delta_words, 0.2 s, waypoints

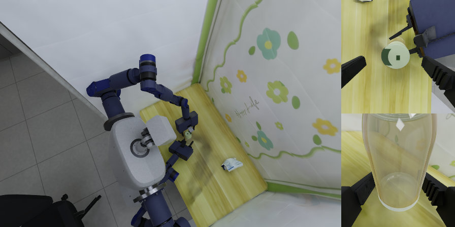R 132 1307 238, 58 42 70, 82 -33 -47, 55. L 121 1211 284, 14 91 -39, -86 -8 -50, 82. Camera 1429, 0 95 33, 100 0 0

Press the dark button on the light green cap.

R right 1 up 1 tipaway 1 close 41 L down 20 near 8 tipaway 0
